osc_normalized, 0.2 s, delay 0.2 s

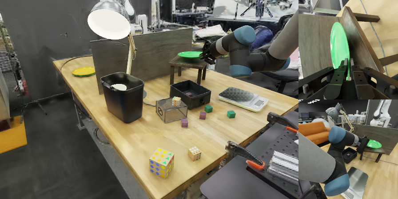R 724 -259 191, 83 -24 -50, -48 15 -86, 4. Camera 136 555 466, 69 -53 -48, -62 -79 -2

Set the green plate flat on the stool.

[0.002, -0.002, 0.003, 0.000, 0.000, 0.000, 1.00]
